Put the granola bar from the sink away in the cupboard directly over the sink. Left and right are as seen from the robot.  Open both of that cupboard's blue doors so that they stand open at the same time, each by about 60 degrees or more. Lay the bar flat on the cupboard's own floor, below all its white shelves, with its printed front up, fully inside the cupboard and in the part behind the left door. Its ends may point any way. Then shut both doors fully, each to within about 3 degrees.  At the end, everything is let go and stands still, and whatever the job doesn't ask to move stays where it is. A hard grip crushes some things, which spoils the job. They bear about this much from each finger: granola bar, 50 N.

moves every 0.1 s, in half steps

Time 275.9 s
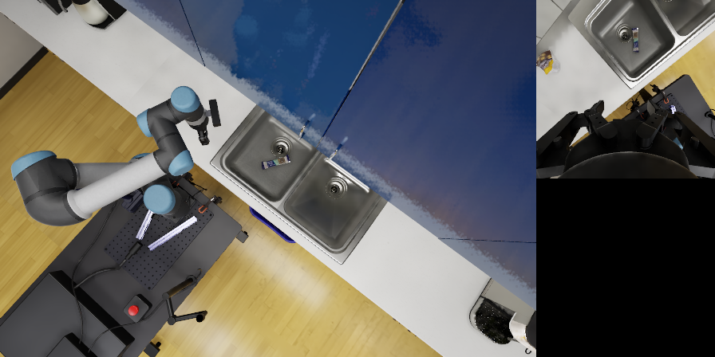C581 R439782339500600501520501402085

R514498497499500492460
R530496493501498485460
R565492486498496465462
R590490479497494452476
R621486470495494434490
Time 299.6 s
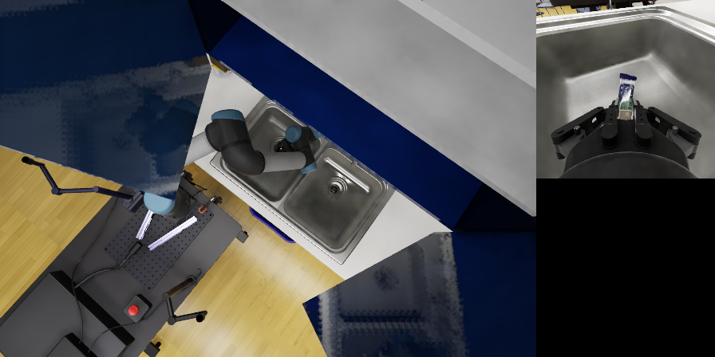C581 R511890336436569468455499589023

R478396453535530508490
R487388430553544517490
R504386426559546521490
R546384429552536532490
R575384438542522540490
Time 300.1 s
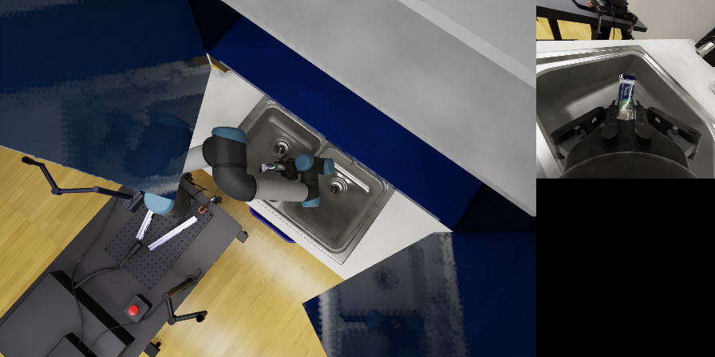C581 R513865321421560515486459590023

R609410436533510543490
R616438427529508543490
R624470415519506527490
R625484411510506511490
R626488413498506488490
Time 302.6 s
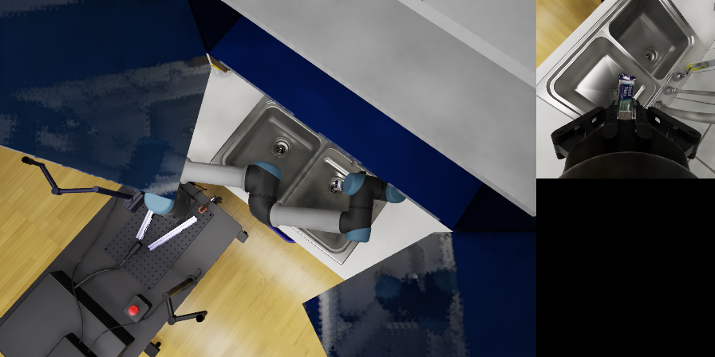C581 R590813289479596520497479598023

hold
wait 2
R489490500503508503490
R477482502507514506490
R450460504515532512490
R430446507521546518490
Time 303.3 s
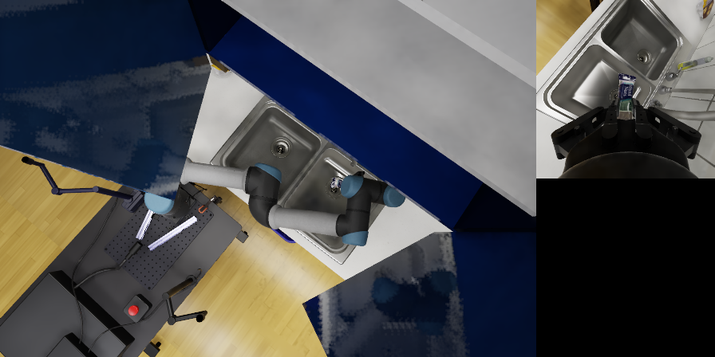C581 R584808290477593529511473596023

R408418506525562523490
R398400508522566524490
R398382508515564524490
R403376508509560524490
R409370508505556524490
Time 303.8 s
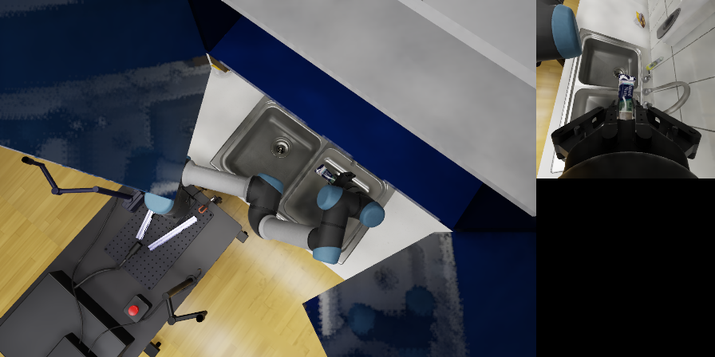C581 R562783292481584551560468574023

R407366509501556521490
R407364509501556521490
R405364509503556518490
R405364509503556518490
R404364512504556518490
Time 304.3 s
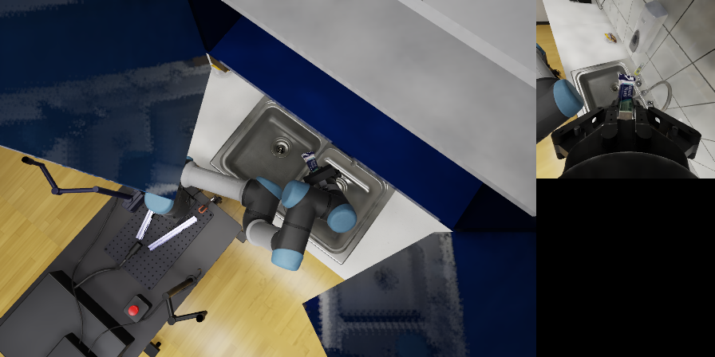C581 R541753294492580559590480539023

R402364513504556518490
R402366513506556515490
R400366513507558514490
R401366515509560514490
R404366523513560512490
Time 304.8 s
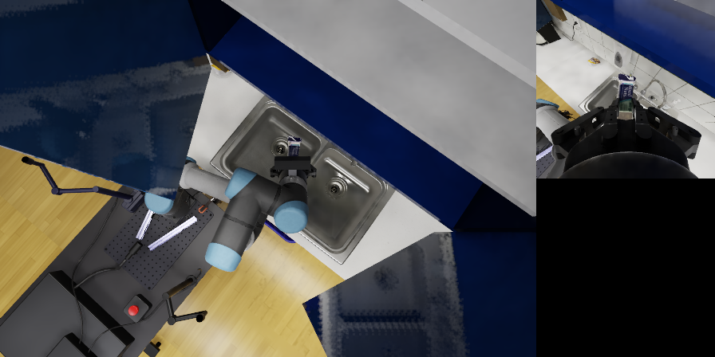C581 R519722297511577563599491494023

R409366530514560510490
R421366546520560508490
R431368560522560507490
R487420573514538503490
R537470578505516502490
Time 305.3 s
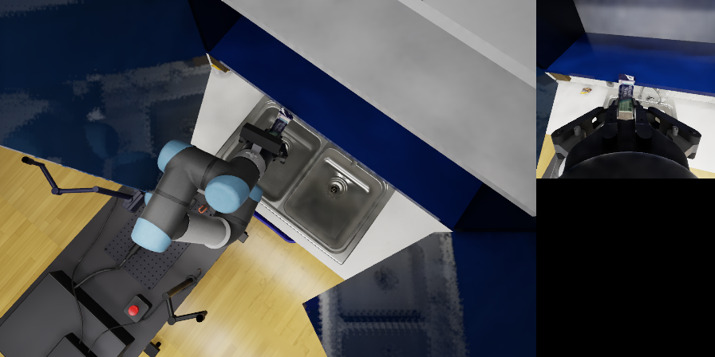C581 R507697310533570564589500454023

R572510580
R572514578
R565518578
R562518580
R555516580
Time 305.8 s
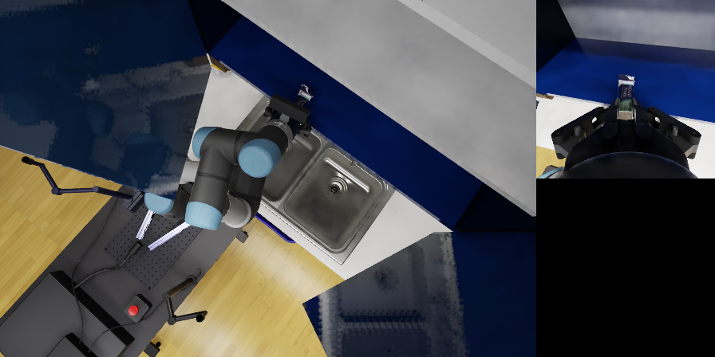C581 R522700328533570564589500454023

R551516579
R546516577500500500490
R544516573501500497490
R545514564
R544516556
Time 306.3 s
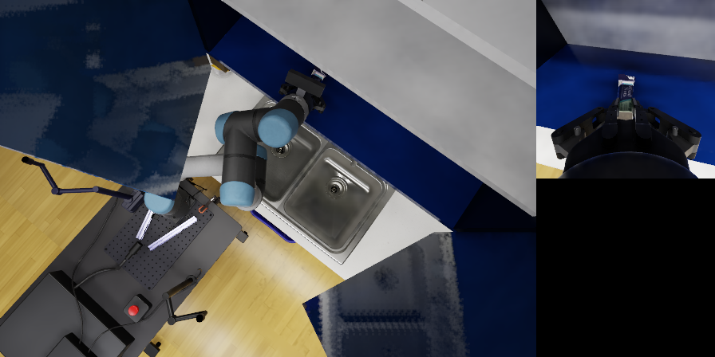C581 R532702344534569565589499454023

R538518546
R534522539
R525522527
R521522522
R512514510499500503540
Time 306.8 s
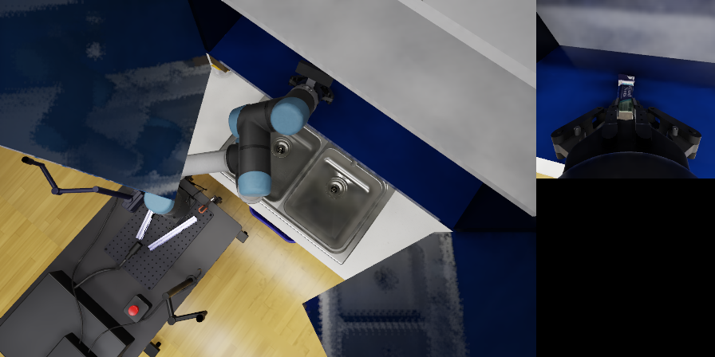C581 R538706352534569564589500454023

R508510505499500503540
R503504501498500501540
R500502500500500500540
R500502500500500500540
R500502500500500500530
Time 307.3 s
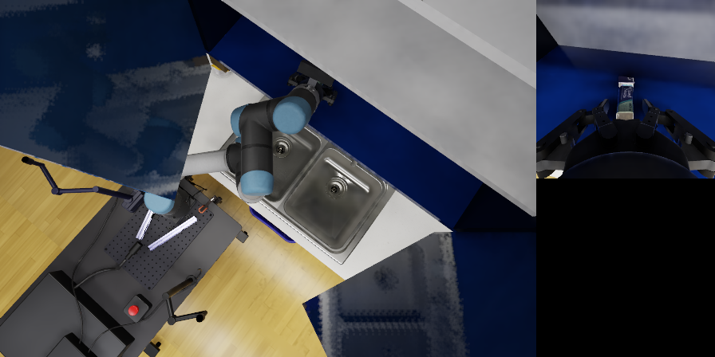C581 R538706352533569564589500454072

R502502499500500500519
R502502499500500500507
hold
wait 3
R492494490
R484488480
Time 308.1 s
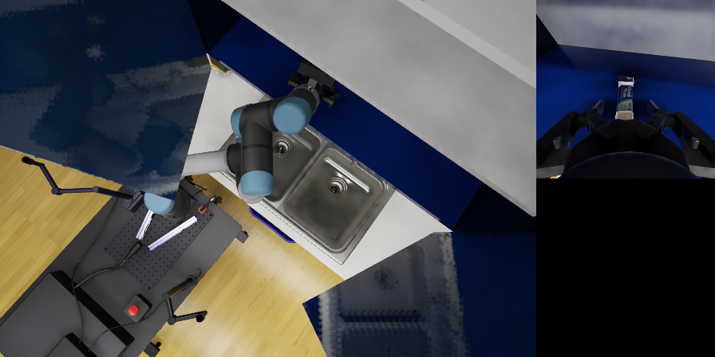C581 R538706351533569564589500454085

R461478453
R445472431
R421466401
R410466390498498501500
R397468383496492501500
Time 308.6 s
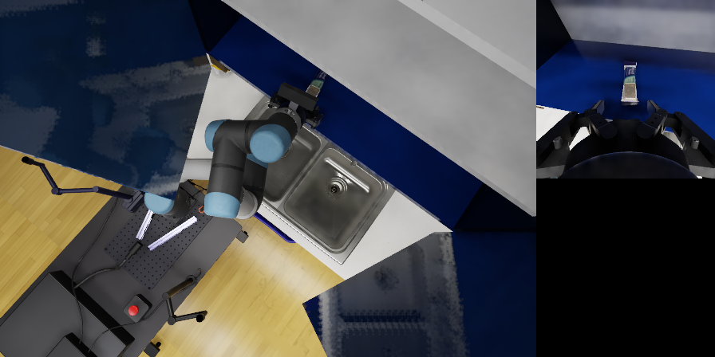C581 R524701332531570564589501455085

R394474386495488504500
R390478387495484504500
R389480390496484506500
R387482391496482506500
R385484391498480507500
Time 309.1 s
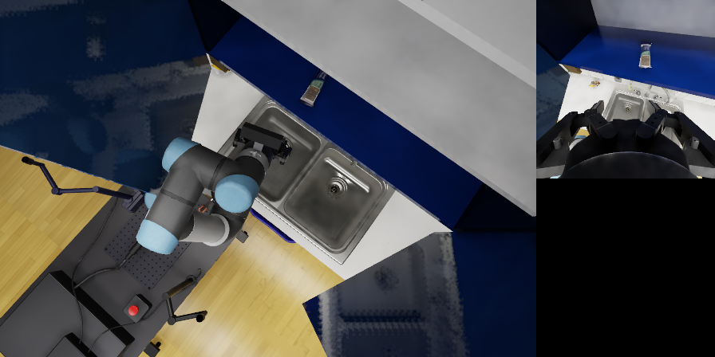C581 R499698306519573565594505467085

R384486394502480506500
R384486394506480504500
R384486396510480503500
R384484396511480502500
R383482398515480499500
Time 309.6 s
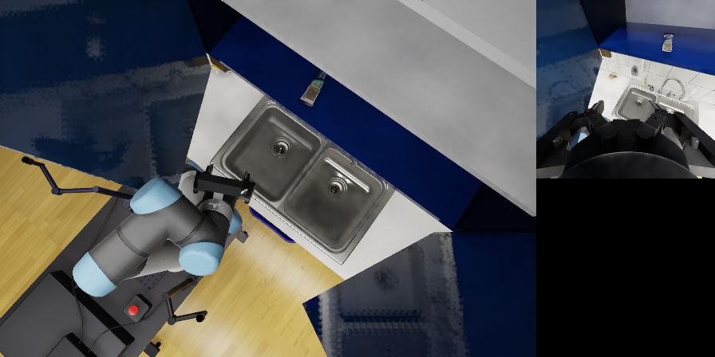C581 R474695281506569572598509483085

R383482398516480498500
R381480403521478494500
R378478407523480494500
R369474423524482489500
R363474436522484490500
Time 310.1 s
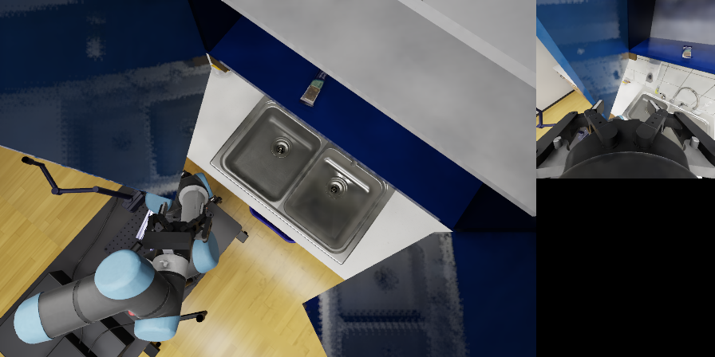C581 R446690259497556583600506500085

R372474466519488489500
R386476487515490490500
R433484514511496494500
R468492529
R495498527
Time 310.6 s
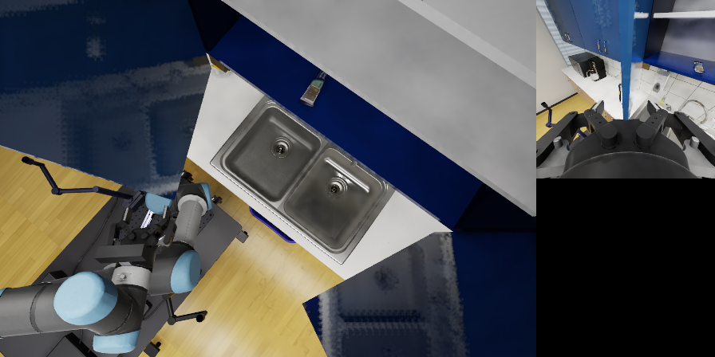C581 R428687258495548588600500506085

R499500513
R500500504
hold
hold
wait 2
R498498518
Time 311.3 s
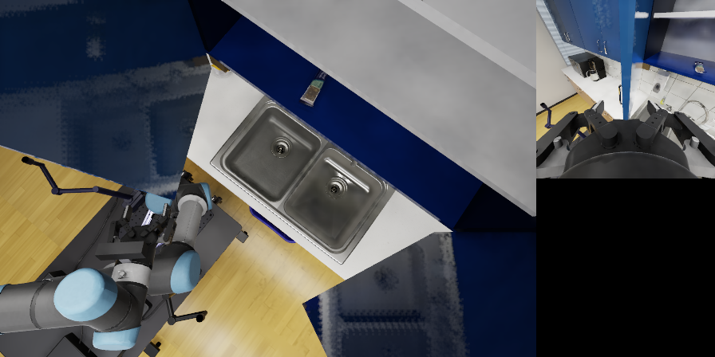C581 R428687260495548588600500505085

R498498530
R503500559
R506500574
R522500566497498499500
R535500542
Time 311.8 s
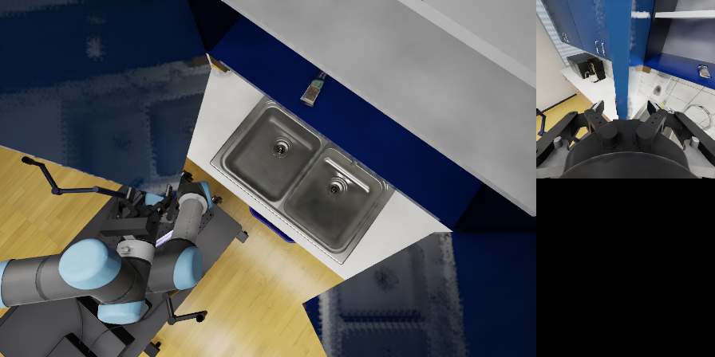C581 R430687272495548587600500506085

R546500515498502501500
R548500502500506500500
R562500488498510501500
R576500480497512499500
R602500477496518500500
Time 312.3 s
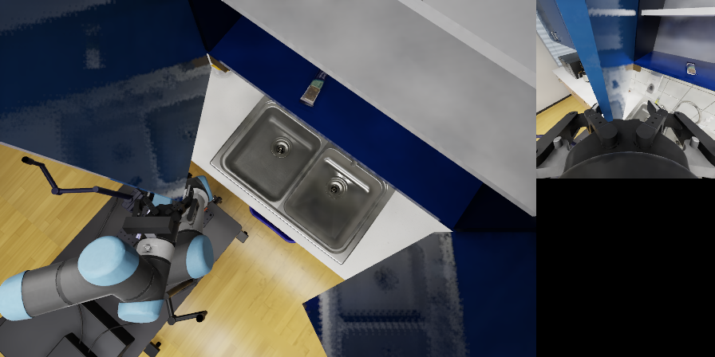C581 R444687271500550587600500500085

R620500479496520500500
R636500486494524502500
R641500490494524502500
R644500502494526500500
R642500509494526500500
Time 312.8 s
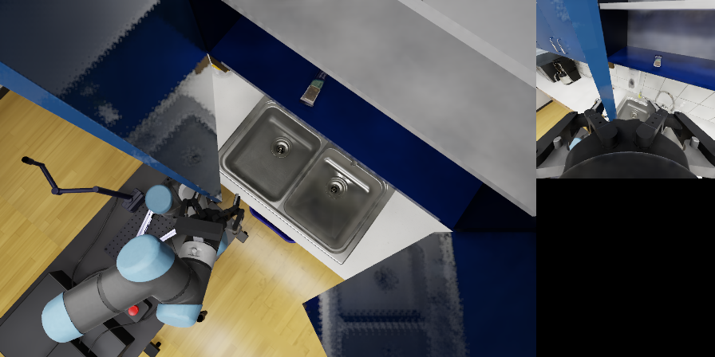C581 R471687268514553583599500483085

R640500521494528500500
R639500525494528502500
R640500538494526502500
R638500545495526504500
R629502555495526504500
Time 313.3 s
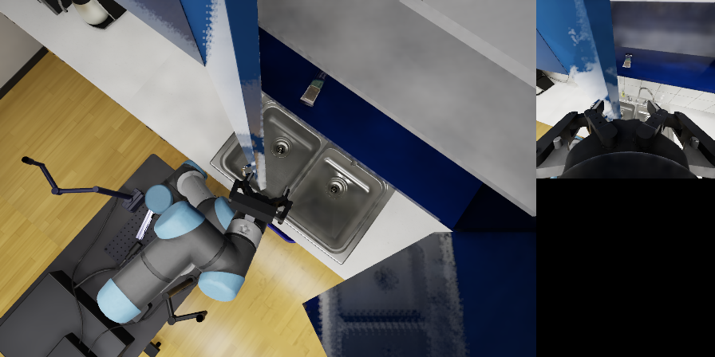C581 R506687276532558574592500460085

R622502559495526504500
R606502561494524502500
R594500559496522501500
R575502553497518503500
R566502550499514503500
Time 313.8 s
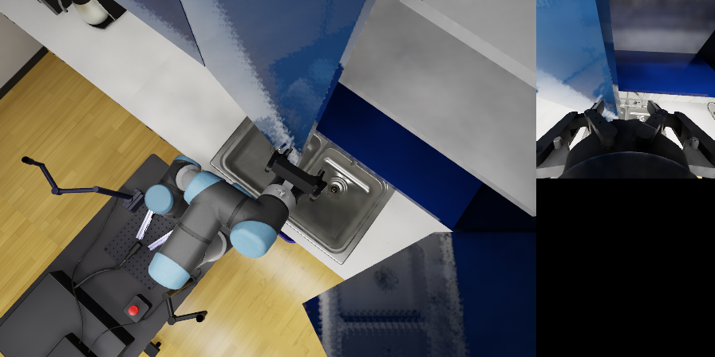C581 R528687289544562565583500445085

R550502543499512503500
R545502541498512501500
R537502535499510503500
R533504532499508503500
R529502527499506503500
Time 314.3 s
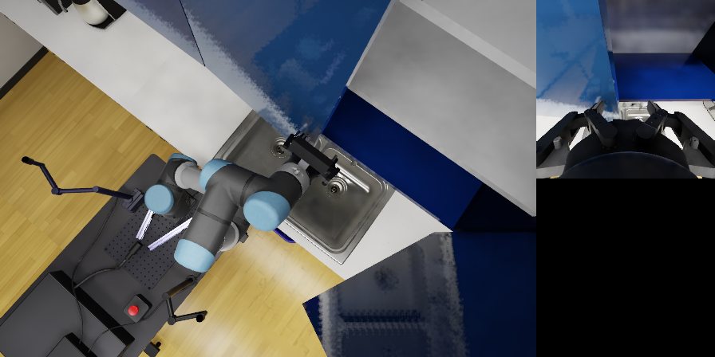C581 R536687298548563561578500438085

R529504526498506501500
R524502523498506501500
R520504520
R513502512
R508504505
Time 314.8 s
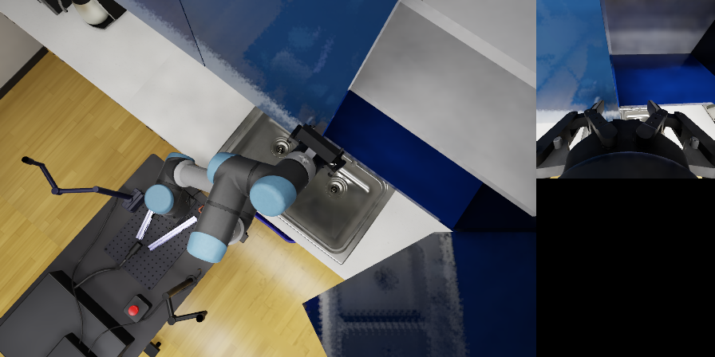C581 R540687302550564559576500435085

R504504500
R503504501
R503504501
R503504501
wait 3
R491500488
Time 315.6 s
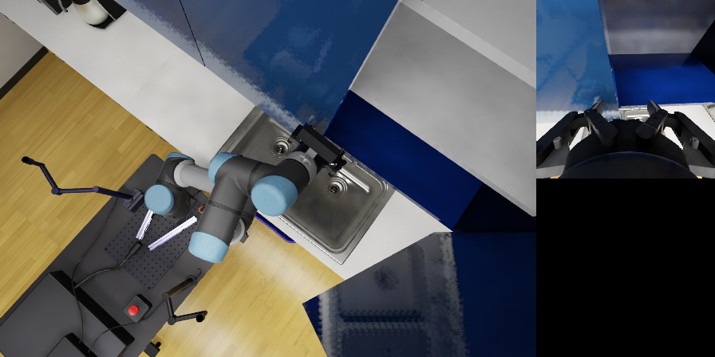C581 R540687302550564559576500435085

R483500477
R463498447500502500500
R450494429500504500500
R448484394499514498500
R455474374499522498500
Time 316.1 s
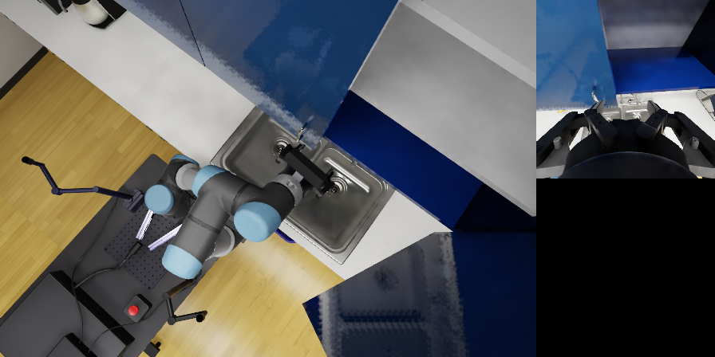C581 R533687286552564556573501432085

R462468356499528496500
R465466355499530496500
R467468354500532496500
R470468355500532496500
R467468354502530495500
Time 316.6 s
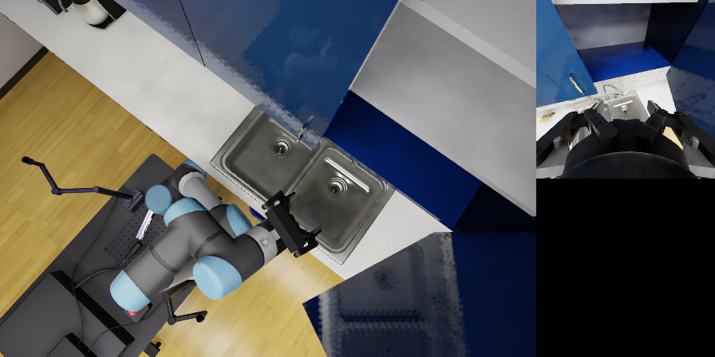C581 R526681252565563541554499416085

R467468354500530494500
R465468355502530493500
R467470354502530493500
R467470354504528492500
R466470357504526492500
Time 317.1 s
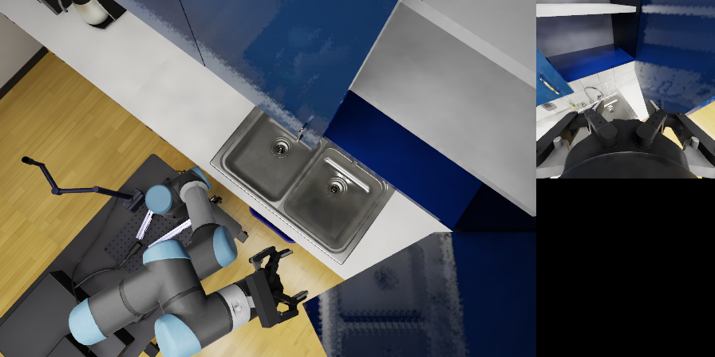C581 R519675218576559526533499406085

R472472357503524490500
R481474356504522488500
R500478372504518488500
R513482391504514488500
R527490441502506493500
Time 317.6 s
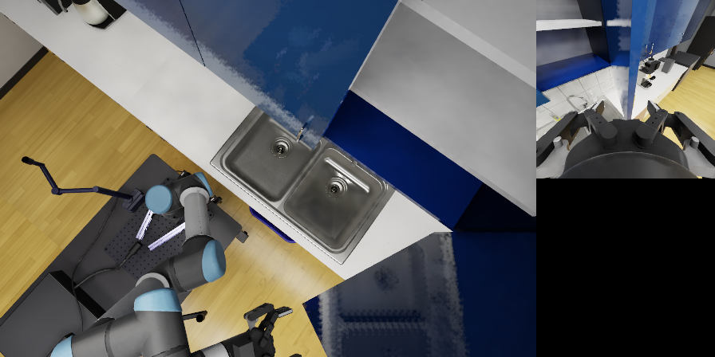C581 R518671189584552516519500402085

R531496476
R522500501
R508500499
R499500498
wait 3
R516498503
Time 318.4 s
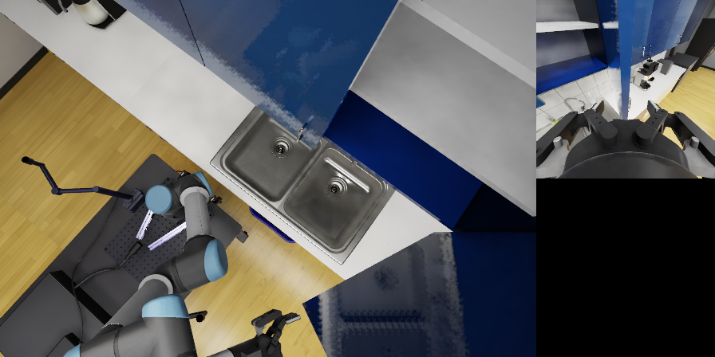C581 R521671188584551516519500402085

R532498505
R558498517
R572500527
R557502539
R531504544
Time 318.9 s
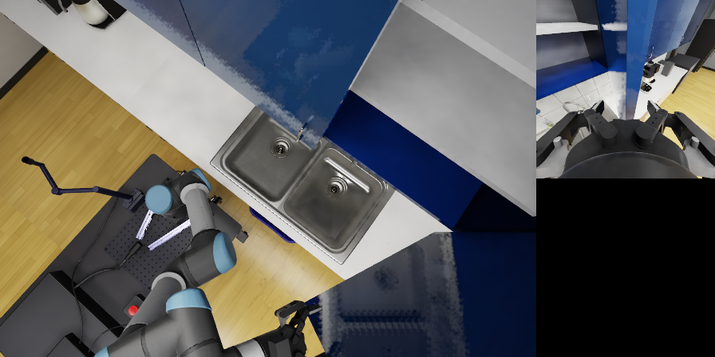C581 R533670193584551516519499402085

R498504546
R483502547501496502500
R467502559501490502500
R461500574501484502500
R451498604499480503500
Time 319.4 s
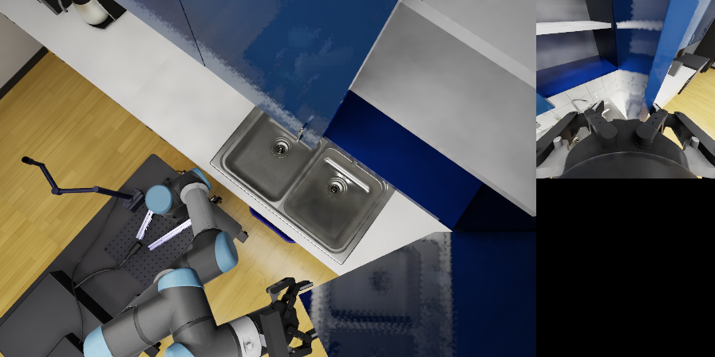C581 R528671206582552522525501403085

R445496623497476503500
R446494642497472503500
R452494648497470503500
R463494652497470503500
R470496654497470503500
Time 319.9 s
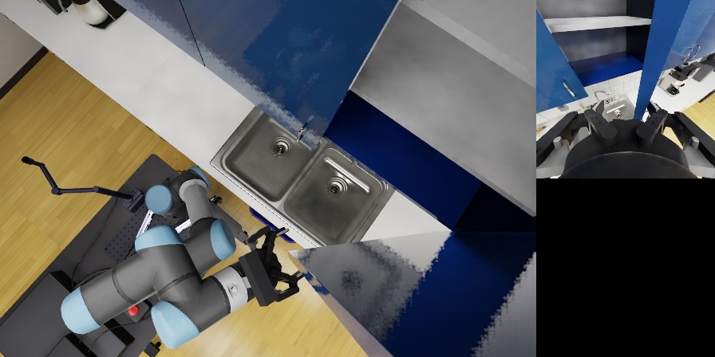C581 R518671237574555539546501411085

R482496654497470503500
R489496655495470504500
R504496654495470504500
R510496654495470504500
R523496647497470503500
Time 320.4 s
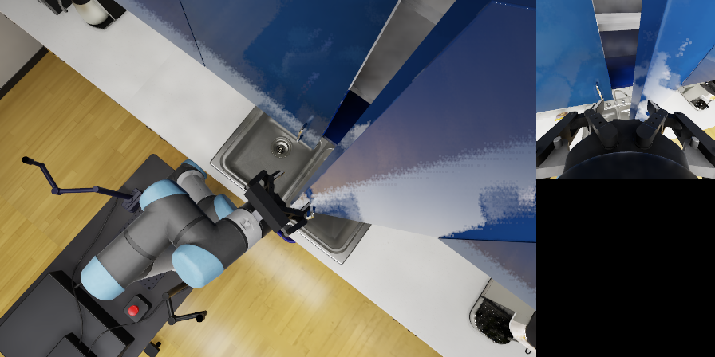C581 R518671271561559553566501424085

R529496643496470501500
R534498622496474501500
R536500604496476501500
R536500579497482503500
R531500567499484503500
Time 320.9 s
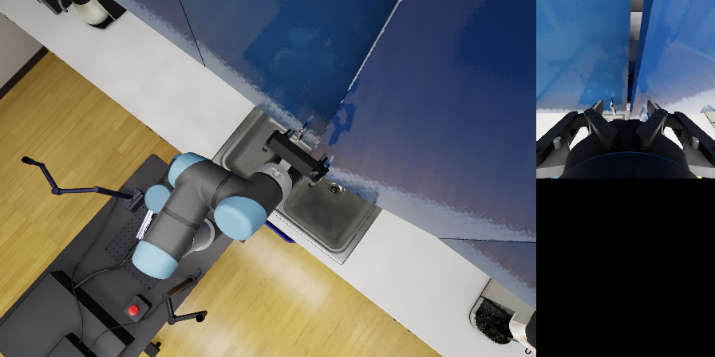C581 R526671294550561562578500438085

R526498552498488501500
R522498547498490501500
R518496538498492501500
R515496535498492501500
R513496529497492499500
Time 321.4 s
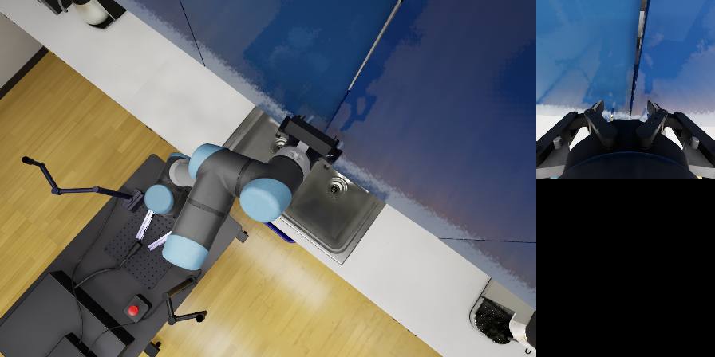C581 R533671304543562565583501444085

R510496526497494499500
R504496516
R497496510
R495496504
R494496502
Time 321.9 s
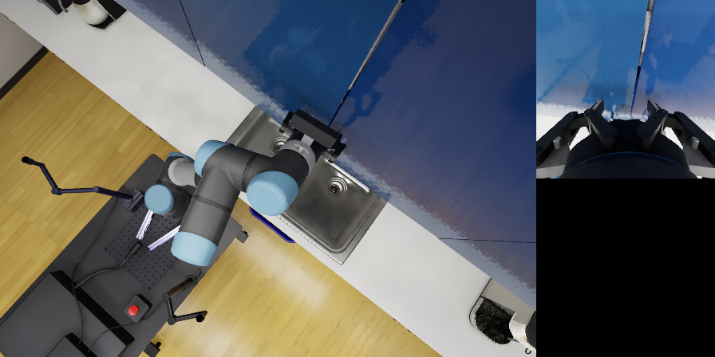C581 R534671307542562566584500446085

R496496501
R496496501
R496498501
hold
hold
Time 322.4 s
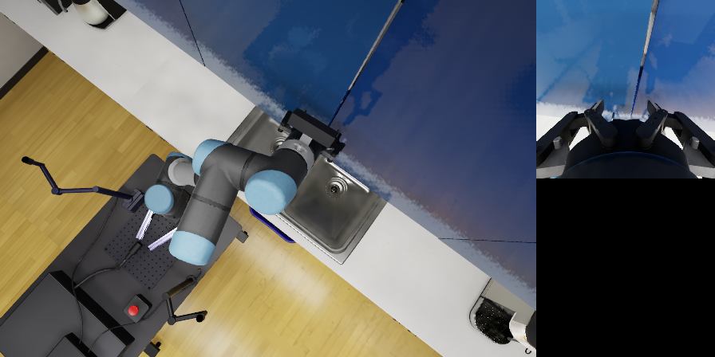C581 R533671307542562566584500446085

hold
hold
R494502489
R487504481
R467510457
R452514441
